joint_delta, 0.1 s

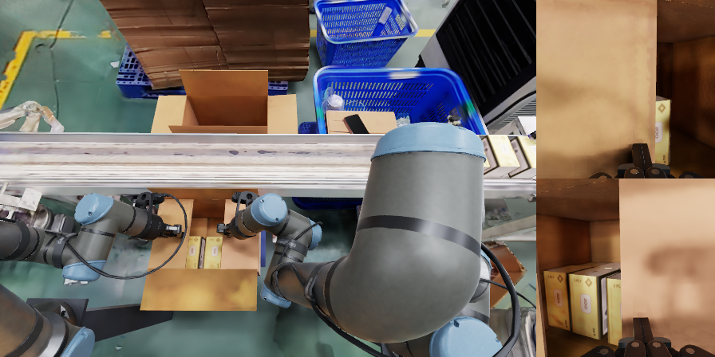R joints -19 -127 -127 8 100 72, 275 26 -61, 0 42 -91, 0 -91 -42, 0. L joints -99 -115 -152 -1 66 -9, 271 186 -63, 0 -42 -91, 0 -91 42, 0. Camera 99 -99 802, 40 0 -92, 1 -100 0

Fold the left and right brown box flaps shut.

R500500500501500500499 L500502500498501499499
